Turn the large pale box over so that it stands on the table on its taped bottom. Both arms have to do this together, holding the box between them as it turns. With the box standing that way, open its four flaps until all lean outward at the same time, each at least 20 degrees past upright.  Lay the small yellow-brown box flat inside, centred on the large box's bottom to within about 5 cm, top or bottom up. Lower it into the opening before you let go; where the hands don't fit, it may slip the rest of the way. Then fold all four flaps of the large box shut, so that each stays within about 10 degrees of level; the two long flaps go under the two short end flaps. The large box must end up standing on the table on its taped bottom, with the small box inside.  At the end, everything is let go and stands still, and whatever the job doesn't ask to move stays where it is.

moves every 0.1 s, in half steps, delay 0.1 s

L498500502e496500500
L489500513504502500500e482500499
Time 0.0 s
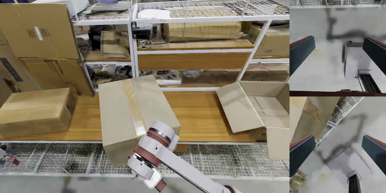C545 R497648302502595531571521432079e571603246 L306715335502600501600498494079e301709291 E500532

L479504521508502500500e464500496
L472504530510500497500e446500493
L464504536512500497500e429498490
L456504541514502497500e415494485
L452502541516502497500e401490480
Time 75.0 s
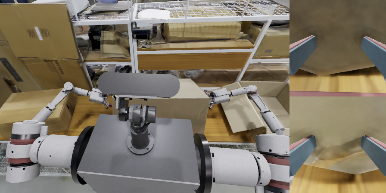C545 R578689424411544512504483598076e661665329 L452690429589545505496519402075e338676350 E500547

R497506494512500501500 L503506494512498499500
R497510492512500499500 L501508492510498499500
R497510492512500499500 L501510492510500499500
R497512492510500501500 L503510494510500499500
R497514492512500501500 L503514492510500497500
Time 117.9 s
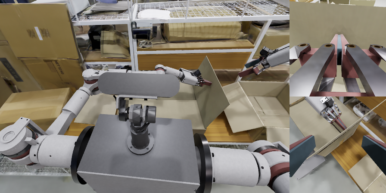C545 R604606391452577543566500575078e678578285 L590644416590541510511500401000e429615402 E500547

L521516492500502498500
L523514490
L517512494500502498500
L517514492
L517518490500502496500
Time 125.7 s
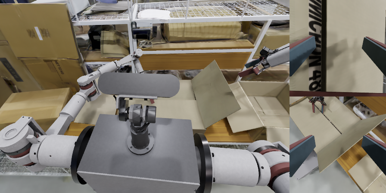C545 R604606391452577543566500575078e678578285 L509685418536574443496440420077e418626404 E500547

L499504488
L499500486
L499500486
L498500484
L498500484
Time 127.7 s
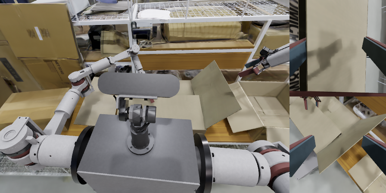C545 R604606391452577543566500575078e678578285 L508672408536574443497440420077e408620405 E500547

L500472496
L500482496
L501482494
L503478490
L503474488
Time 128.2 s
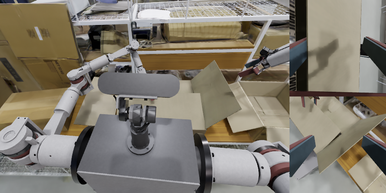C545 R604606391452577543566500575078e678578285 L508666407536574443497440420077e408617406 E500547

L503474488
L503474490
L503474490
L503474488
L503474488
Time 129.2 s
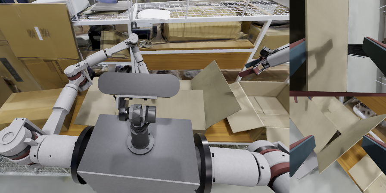C545 R604606391452577543566500575078e678578285 L510654400535574443497440420077e407611406 E500547

L504478481
L504480483
L504478483
L504478481
L503486490
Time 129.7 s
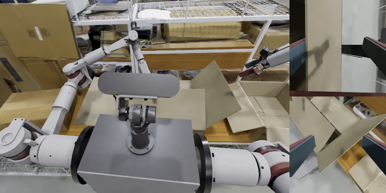C545 R604606391452577543566500575078e678578285 L511648396535574443497440420077e406608406 E500547

L503488488
L504484481
L504482479
L504482477
L504484477
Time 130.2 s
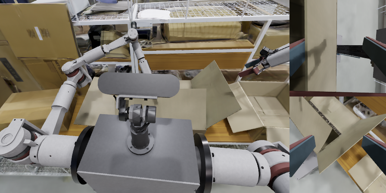C545 R604606391452577543566500575078e678578285 L512644391536574443497440420077e406606405 E500547

L504484479
L504482477
L504482477
L501490488
L503492486
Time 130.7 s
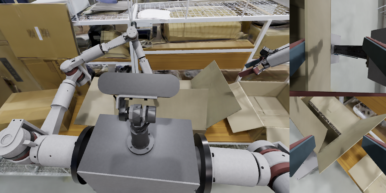C545 R604606391452577543566500575078e678578285 L513640386535574443497440420077e405604405 E500547

L504490477
L503488476
L503488476
L503488474
L503490474
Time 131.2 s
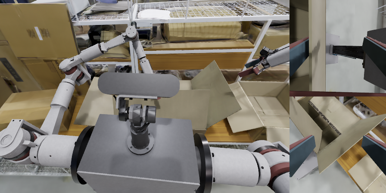C545 R604606391452577543566500575078e678578285 L514637380536574443497440420077e405602405 E500547

L503490476
L505488475
L505490473
L503494474
L503496474
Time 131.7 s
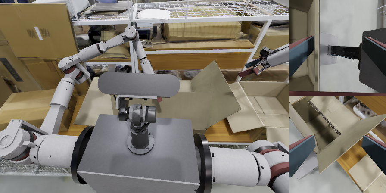C545 R604606391452577543566500575078e678578285 L515634373536574443497440420077e405600405 E500547

L503496472
L503494472
L503494472
L503496472
L503496474
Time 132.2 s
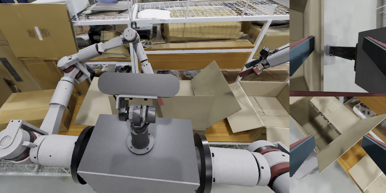C545 R604606391452577543566500575078e678578285 L516633366536574443497440420077e405599405 E500547

L503498474
L503502472
L503502472
L503502472
L505502471
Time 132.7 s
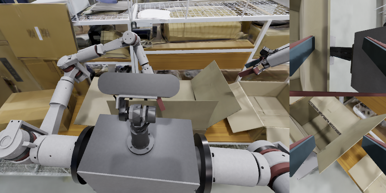C545 R604606391452577543566500575078e678578285 L517633359536574443497440420077e405598405 E500547

L505502471
L503502474
L503504474
L503506474
L503508474
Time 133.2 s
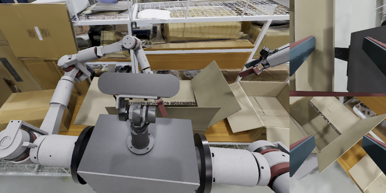C545 R604606391452577543566500575078e678578285 L518633352536574443497440420077e406597404 E500547

L503508474
L503510474
L503510474
L503510474
L503510474
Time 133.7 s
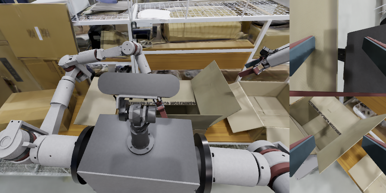C545 R604606391452577543566500575078e678578285 L520635344536574443497440420077e407597404 E500547

L503508476
L503510476
L501514476
L501516476
L501514476
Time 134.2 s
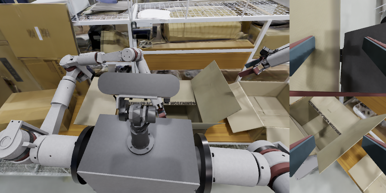C545 R604606391452577543566500575078e678578285 L521638338536574443496440420077e409597404 E500547

L500510480
L498494496
L495480507
L495474507
L495472509
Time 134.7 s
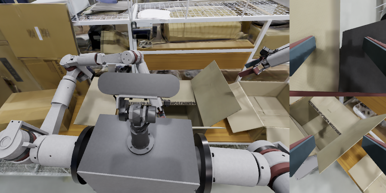C545 R604606391452577543566500575078e678578285 L520638335536574443497440420077e409596404 E500547

L495474509
L495474509
L497482506
L499482506
L497478508
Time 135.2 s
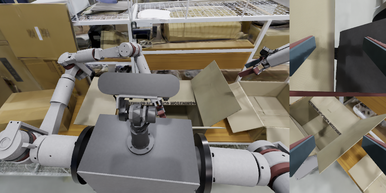C545 R604606391452577543566500575078e678578285 L519632337536574443497440420077e408593403 E500547

L495474509
L495472509
L495472509
L495474509
L497482506
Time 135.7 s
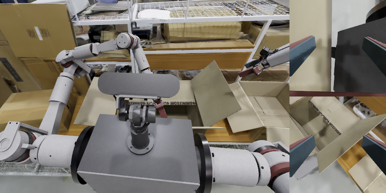C545 R604606391452577543566500575078e678578285 L517625339536574443497440420077e407590403 E500547

L500494502
hold
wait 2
L497502510504498500500e492496499
L492510543510498497500e476494499
L483518584519498492500e452492499
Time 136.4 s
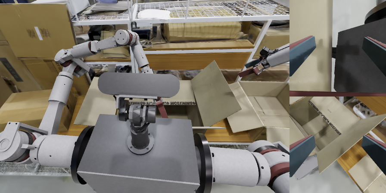C545 R604606391452577543566500575078e678578285 L517623342537575445497442419077e405589402 E500547

L468526620527498489500e429492497
L451530650533496489500e411490491
L431532670537496492500e400490486
L408532679540498494500e393492479
L388530681540498496500e386496472
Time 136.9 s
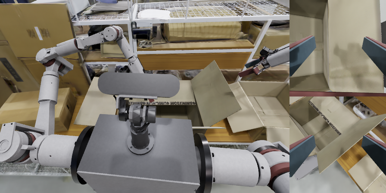C545 R604606391452577543566500575078e678578285 L504631379544584469493469405077e385587400 E500547

L375528668536498500500e392500467
L365528651533500505500e400504462
L359526633531500507500e405506460
L367524611527500507500e415508461
L384520585521500508500e432508465
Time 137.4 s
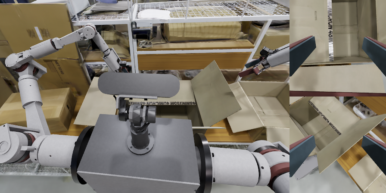C545 R604606391452577543566500575078e678578285 L470639420542591498491501400077e359587391 E500547

L413514555513500507500e453508473
L447508532506500503500e472504483
L479504512e489502493
L496502502
hold
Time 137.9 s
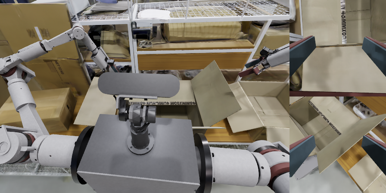C545 R604606391452577543566500575078e678578285 L454641431538592505491510401077e349588386 E500547

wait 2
R498502502e500498502
R495506509498504498500e497490506
R492510517495508494500e492478515
R487516526495512492500e486470524
R483520534495516492500e483462530
R480524538493518491500e478454537
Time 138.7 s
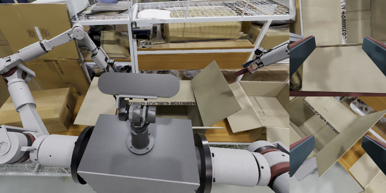C545 R602608395458579544572500569078e676573289 L454641431538592505491510401077e349588386 E500547

R473530545493520489500e469446548
R467536550495522486500e463442554
R461538548497522488500e458442557
R453542551499520488500e450442564
R447546552501520488500e443442568
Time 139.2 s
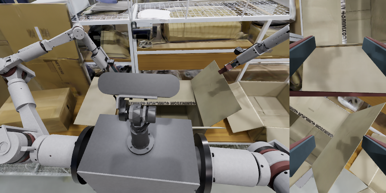C545 R593616409475584548585495553078e667559302 L454641431538592505491510401077e349588386 E500547

R437548549503518490500e435446573
R430552544503516492500e430450576
R422556540503514494500e424454578
R415562533506510495500e418460579
R410564524506506497500e417468573
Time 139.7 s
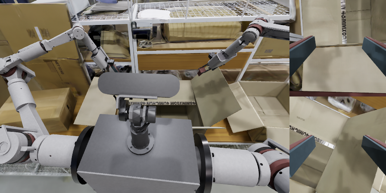C545 R575629422489584554592488536078e649546321 L454641431538592505491510401077e349588386 E500547

R403568514504502500500e411474576
R400568505502502502500e413482570
R399572497500500504500e411488568
R400574486499496506500e414494559
R405572478499496506500e417498553
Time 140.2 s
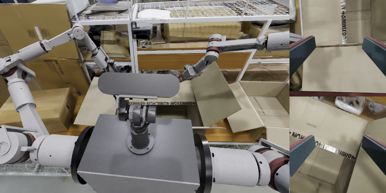C545 R549646424488581557594490533078e627540340 L454641431538592505491510401077e349588386 E500547

R412570471497494506500e421502549
R418566466497494506500e428506542
R430558467495496507500e435508535
R440550466494494505500e445508528
R457540472496496502500e458506521
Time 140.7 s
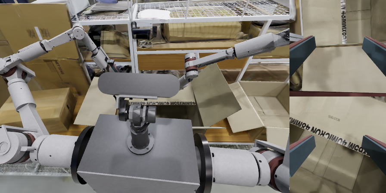C545 R527663417480582554593498537078e608541350 L454641431538592505491510401077e349588386 E500547

R467530475496496502500e467506516
R480516486e483504508
R493506495e492502503
hold
hold
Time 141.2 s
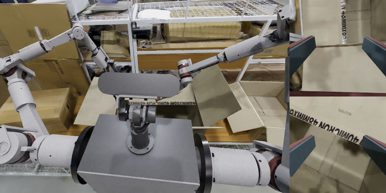C545 R521668413478583552592500539078e602542354 L454641431538592505491510401077e349588386 E500547

hold
hold
R500512502500500502479
R500524502500500500479
R500530502498500498485
R498530502
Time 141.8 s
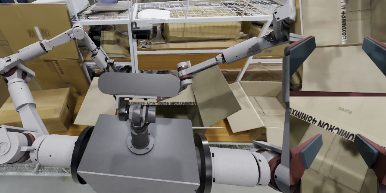C545 R521671413478583552592500539057e601543355 L454641431538592505491510401077e349588386 E500547

R500530502
R500528502
R500528502500500500479
R500528502500500500479
R500530502500500500486
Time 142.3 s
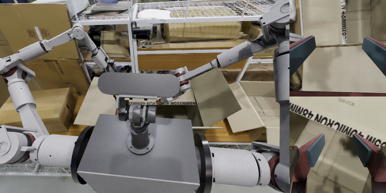C545 R521679413478583551592500539043e598547359 L454641431538592505491510401077e349588386 E500547

R500530502
R500530502
R500526502
R500528502500500500478
R500530502500500500478
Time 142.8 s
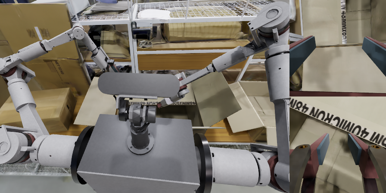C545 R521686414478583551592501539031e596552364 L454641431538592505491510401077e349588386 E500547

R500528500500500500487
R500528502
R500530502
R500528502
R500528504498500500496
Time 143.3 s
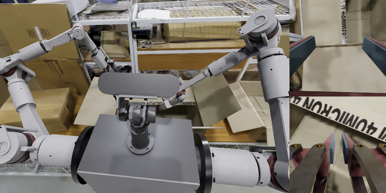C545 R521693415477583551592501539012e594558369 L454641431538592505491510401077e349588386 E500547

R501528506
R500518504
R501514506
R501518512
R502520518500500500494e510526515
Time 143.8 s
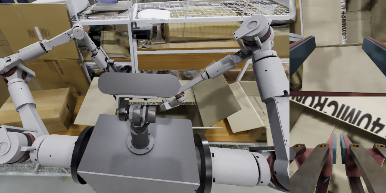C545 R521699417478583551592501539007e594562372 L454641431538592505491510401077e349588386 E500547

R500518522500500500494e512526515
R501514524
R501512524
R501512526
R502508516
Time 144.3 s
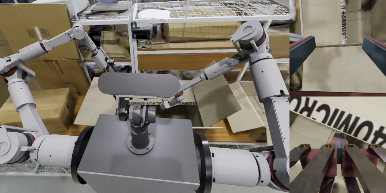C545 R521703423478583551592501538000e595567374 L454641431538592505491510401077e349588386 E500547

R502490504
R500476498
R500472498
R500472496e511484489
R500470496e513484489
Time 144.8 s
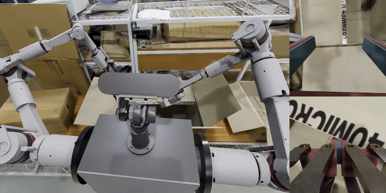C545 R522699424478583551592501538000e595564373 L454641431538592505491510401077e349588386 E500547

R500470498
R500470498
R500480498
R500480500
R500474502
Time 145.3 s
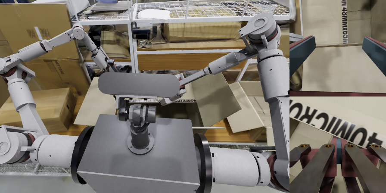C545 R522693423478583551592501538000e597560370 L454641431538592505491510401077e349588386 E500547

R500470504
R500472502
R500472502
R500470504
R498470504
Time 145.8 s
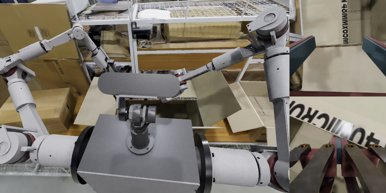C545 R522686422478584550592501538000e599555366 L454641431538592505491510401077e349588386 E500547

R500478502
R501478506
R501474508
R499472508
R499470508
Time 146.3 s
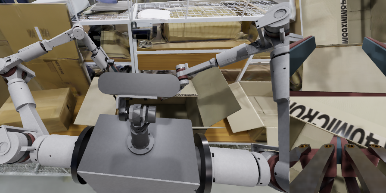C545 R522680423478584550592501538000e601552363 L454641431538592505491510401077e349588386 E500547

R501470510
R501472510
R499472508
R499478506
R499480510
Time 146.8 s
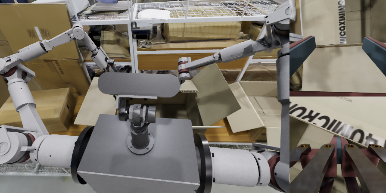C545 R522673425478583550592501538000e604550361 L454641431538592505491510401077e349588386 E500547

R501478512
R501474514
R499474514
R499474514
R499474514
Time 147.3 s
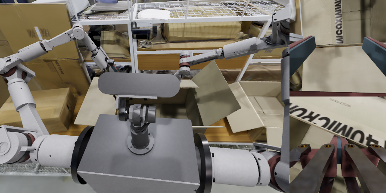C545 R522667428478583550592501538000e607549360 L454641431538592505491510401077e349588386 E500547

R501474514
R501482510
R501482512
R500478516
R500478520
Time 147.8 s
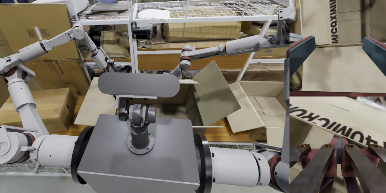C545 R522661432478583551592501538000e609549359 L454641431538592505491510401077e349588386 E500547

R502478518
R502478518
R500478520
R500478520
R499484514
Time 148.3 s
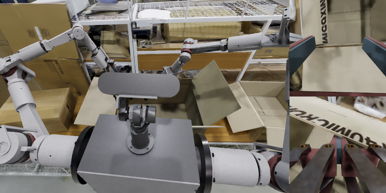C545 R522655437478583551592501538000e611550359 L454641431538592505491510401077e349588386 E500547

R499486514
R502484518
R500480522
R500482522
R500482522
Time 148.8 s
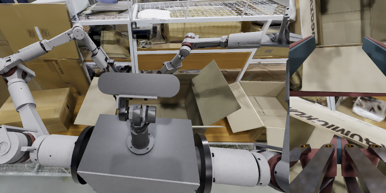C545 R522650442478583551592501538000e611551360 L454641431538592505491510401077e349588386 E500547

R500482522
R501488514
R505490514502500500500
R510488519504500502500
R514488521
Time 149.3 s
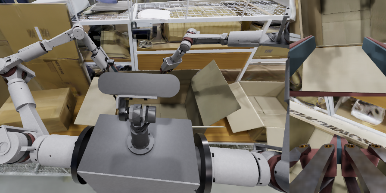C545 R523646446478583552592501538000e612552360 L454641431538592505491510401077e349588386 E500547

R514488521504502502500
R514486523
R514486521504500502500
R514486523
R514488521504502502500
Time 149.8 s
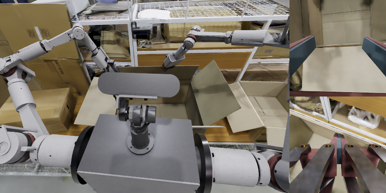C545 R527643452477580555593501538000e615553360 L454641431538592505491510401077e349588386 E500547

R508490523
R503490526504502502500
R501492528
R503492528504502502500
R501492528506502501500
